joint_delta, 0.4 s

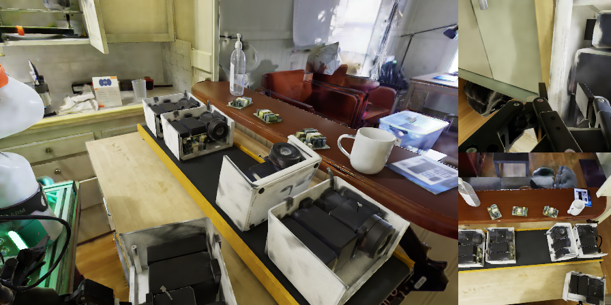R joints -41 10 -37 -157 92 121 -72, 230 -323 30, 81 3 -58, 58 2 81, 38. Camera 313 -607 496, 32 81 -49, 94 -35 3

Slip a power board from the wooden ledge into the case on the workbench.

R502197554455149532817499
